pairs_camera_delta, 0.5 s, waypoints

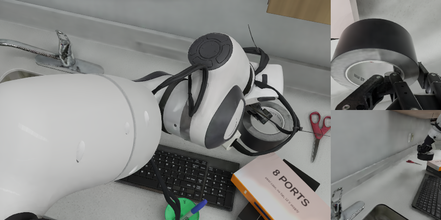R 210 -1 785, 42 26 87, -59 -65 48, 26. Camera 808, 0 -59 -80

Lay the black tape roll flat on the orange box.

position x=+14 y=+84 z=-65 rotation rx=+0.2 ry=-0.1 rz=-1.7 grip=-26
